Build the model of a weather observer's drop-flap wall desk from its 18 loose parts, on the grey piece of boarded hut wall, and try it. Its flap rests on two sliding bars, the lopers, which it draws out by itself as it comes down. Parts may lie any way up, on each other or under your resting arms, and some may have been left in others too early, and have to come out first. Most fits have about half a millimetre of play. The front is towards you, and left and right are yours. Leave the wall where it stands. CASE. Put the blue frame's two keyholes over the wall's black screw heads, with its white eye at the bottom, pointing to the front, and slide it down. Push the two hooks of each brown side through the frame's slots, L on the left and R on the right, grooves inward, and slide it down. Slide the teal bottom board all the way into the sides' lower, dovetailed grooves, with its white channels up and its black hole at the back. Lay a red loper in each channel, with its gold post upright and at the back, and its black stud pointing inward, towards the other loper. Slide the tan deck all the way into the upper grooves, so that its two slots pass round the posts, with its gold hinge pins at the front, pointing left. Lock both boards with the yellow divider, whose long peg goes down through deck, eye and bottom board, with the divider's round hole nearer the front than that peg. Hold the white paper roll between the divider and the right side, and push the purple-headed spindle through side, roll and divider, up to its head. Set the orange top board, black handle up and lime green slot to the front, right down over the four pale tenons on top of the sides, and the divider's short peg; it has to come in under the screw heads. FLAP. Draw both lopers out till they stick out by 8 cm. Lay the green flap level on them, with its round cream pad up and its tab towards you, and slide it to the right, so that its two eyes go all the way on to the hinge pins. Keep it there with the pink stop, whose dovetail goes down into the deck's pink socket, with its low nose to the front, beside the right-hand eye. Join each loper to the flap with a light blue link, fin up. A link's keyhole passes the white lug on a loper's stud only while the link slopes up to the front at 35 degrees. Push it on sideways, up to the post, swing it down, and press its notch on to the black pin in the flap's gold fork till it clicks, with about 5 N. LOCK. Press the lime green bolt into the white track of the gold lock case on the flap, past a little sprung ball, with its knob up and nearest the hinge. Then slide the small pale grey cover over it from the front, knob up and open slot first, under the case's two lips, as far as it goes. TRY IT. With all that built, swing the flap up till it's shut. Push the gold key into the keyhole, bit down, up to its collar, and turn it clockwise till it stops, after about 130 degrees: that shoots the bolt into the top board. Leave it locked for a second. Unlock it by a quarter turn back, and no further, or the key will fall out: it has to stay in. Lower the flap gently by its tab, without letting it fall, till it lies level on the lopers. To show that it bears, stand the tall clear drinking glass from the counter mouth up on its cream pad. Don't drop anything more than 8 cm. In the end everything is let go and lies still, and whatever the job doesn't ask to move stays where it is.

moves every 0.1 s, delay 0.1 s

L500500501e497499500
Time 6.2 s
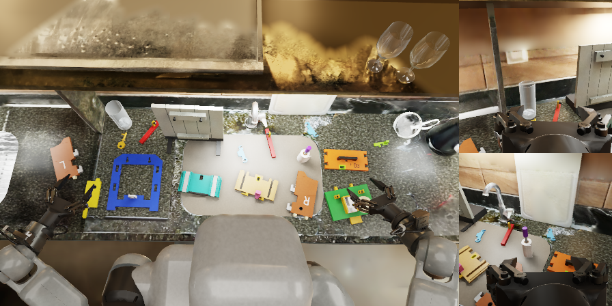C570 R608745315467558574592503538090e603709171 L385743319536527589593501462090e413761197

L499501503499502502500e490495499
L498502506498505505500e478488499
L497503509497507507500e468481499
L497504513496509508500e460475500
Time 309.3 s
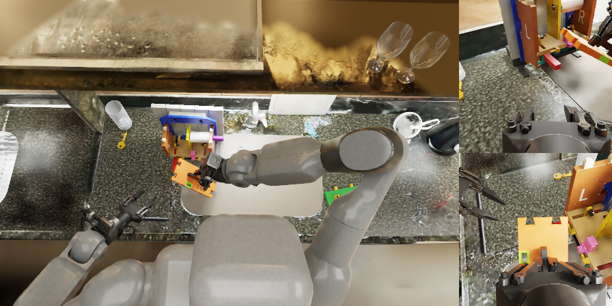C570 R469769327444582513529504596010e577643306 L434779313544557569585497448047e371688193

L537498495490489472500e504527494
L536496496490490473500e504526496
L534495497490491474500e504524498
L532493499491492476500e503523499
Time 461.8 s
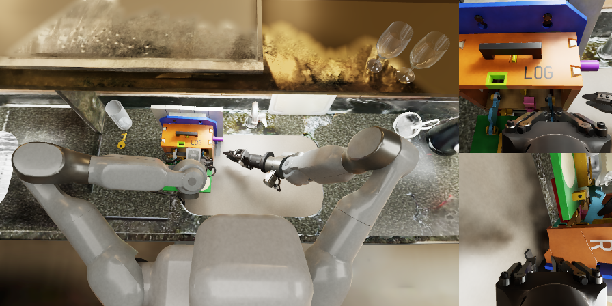C570 R498785352424555535453417529027e590660310 L479766345504585552600499494006e390673307

L498502500
L498502499500500501509
L497503498
L496503497
L496504496
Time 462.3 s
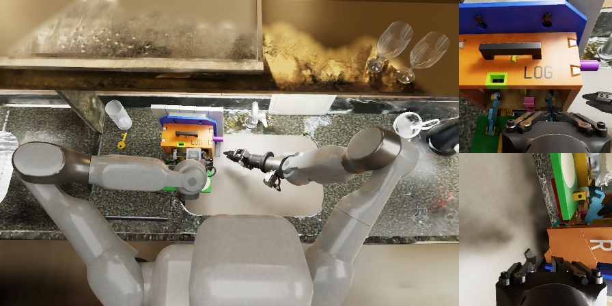C570 R498785352424555535453417529027e590660310 L479766344503585553600500494006e390673307

L496504496
L496505496e502494500
L496505496e503493500
L497504496
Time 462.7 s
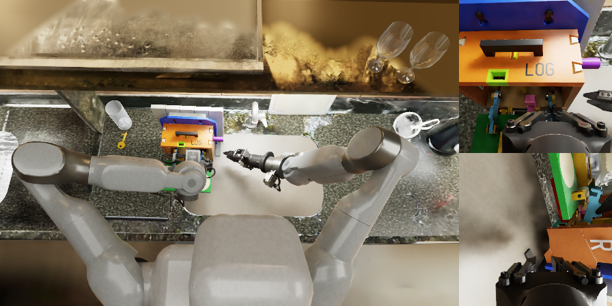C570 R498785352424555535453417529027e590660310 L479767344504585553600499494006e390672307

L497504497
L497503497
L497503497
L497503497
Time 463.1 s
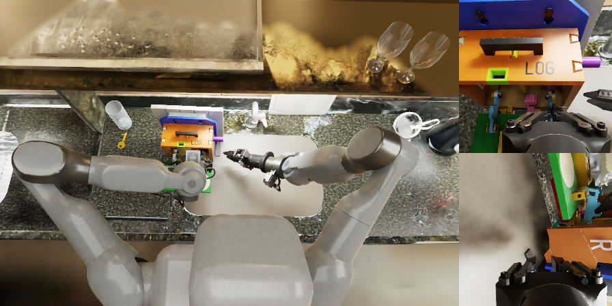C570 R498785352424555535453417529027e590660310 L479767344504585553600499494006e390671307

L497502498
L498501499
L498501499
L498501499
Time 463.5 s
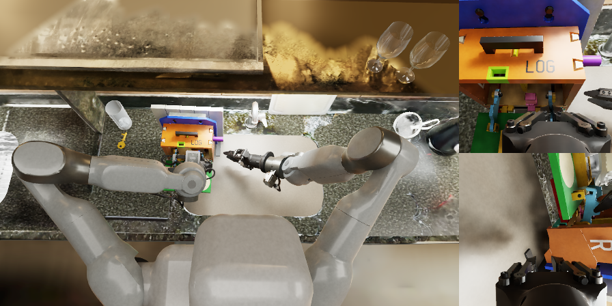C570 R498785352424555535453417529027e590660310 L478768343503585552600500494006e390671307

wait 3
L499501500501499500504
L499502500501500501500
L499502501503500501500
L500502501504500500500
L500503501505500500500
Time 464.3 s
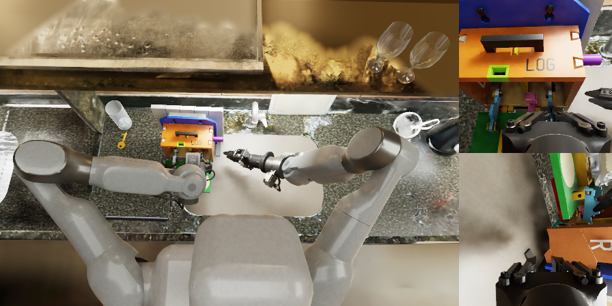C570 R498785352424555535453417529027e590660310 L478768343503584555600501494006e391671308

L500503501506499500500e512491506
L500503500506499500500e514487506
L500500500500500500500
L500500500500500500500
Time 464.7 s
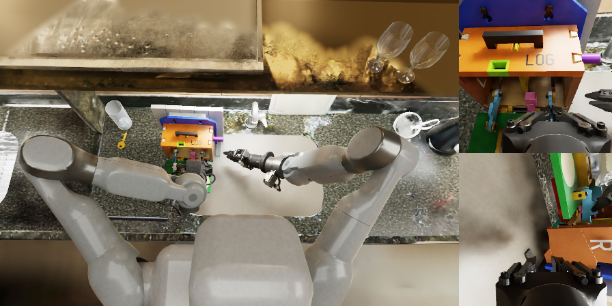C570 R498785352424555535453417529027e590660310 L478768343503580560600501494006e394668309

hold
hold
hold
hold
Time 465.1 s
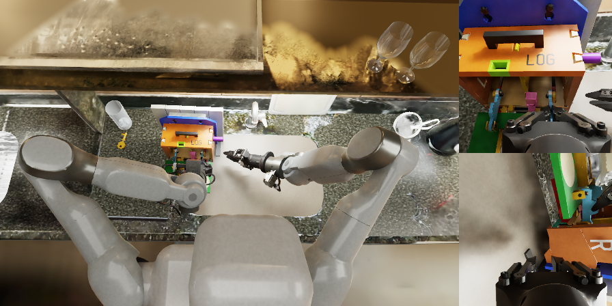C570 R498785352424555535453417529027e590660310 L478768343502579561600501495006e395668309

L501500501
L501501502502500499500
L501501503503501499500
L501501502504501500500e509490502
L500501503503500499500e511488503
L500501503503501500500
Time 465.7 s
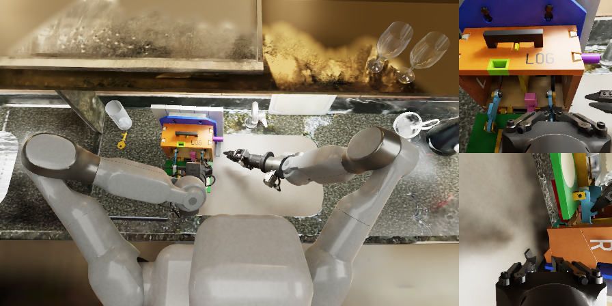C570 R498785352424555535453417529027e590660310 L478769343503577564600500494006e396667310

L500501503
L500501502502500500500
L500501502504499499500
L500501501505500499500e512495505
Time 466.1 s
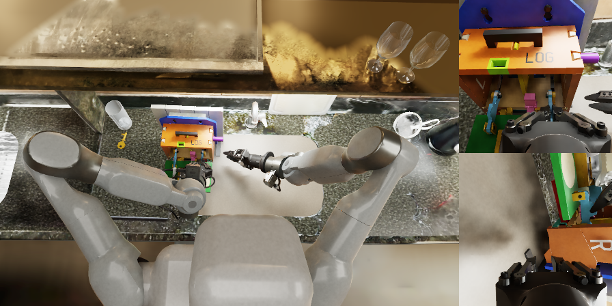C570 R498785352424555535453417529027e590660310 L478769344504575567600500494006e398665311

L500502501505500500500e513494505
L499502500505500500500
L500502500505500500500
L500502499504500500500
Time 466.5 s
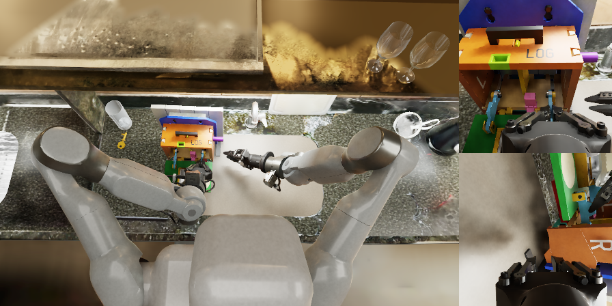C570 R498785352424555535453417529027e590660310 L478769343504569572600500494006e403664314

L500503500505500500500
L499505500506500499500
L499505499504500500500
L499504499
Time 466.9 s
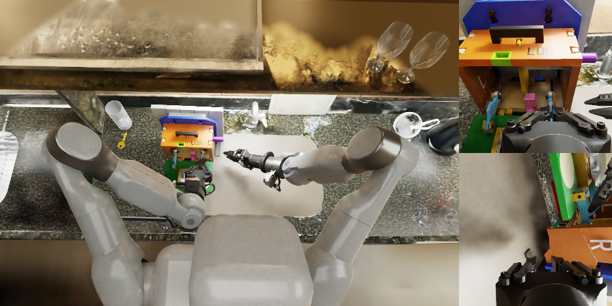C570 R498785352424555535453417529027e590660310 L478769343505563578600500494006e408665316

L499504500e496506500
L499504500e494506499
L499504499
L499504499
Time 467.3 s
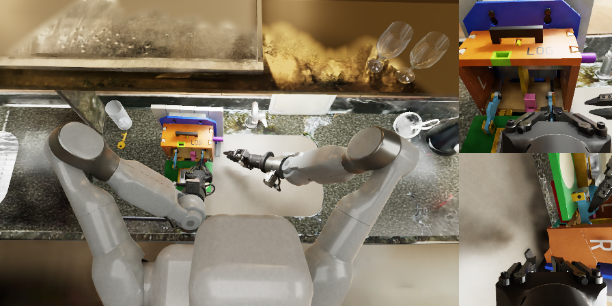C570 R498785352424555535453417529027e590660310 L478769344505562578600500494006e408666317

L499504499
L499504499
L500502500500500500490
L501500501
L500500501500500500514
L500501501500500500510e497505500
